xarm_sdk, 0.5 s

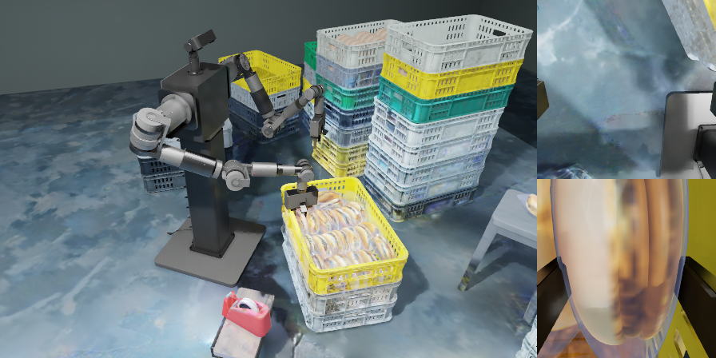R 496 4 363, -2 3 -100, -81 -59 -1, 46. L 463 413 546, 4 -3 -100, -1 -100 3, 80. Camera 875 -1473 1618, -28 77 -56, 94 34 0
right.set_servo_cartesian([496.0, 3.6, 363.3, -179.6, 2.2, -54.0])
right.set_gripper_position(493)
left.set_servo_cartesian([462.9, 413.4, 545.8, 178.5, -2.0, -0.5])
left.set_gripper_position(850)

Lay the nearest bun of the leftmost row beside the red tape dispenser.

right.set_servo_cartesian([494.1, 2.9, 393.1, -179.4, 2.5, -56.3])
right.set_gripper_position(470)
left.set_servo_cartesian([462.7, 413.2, 545.7, 178.5, -2.0, -0.5])
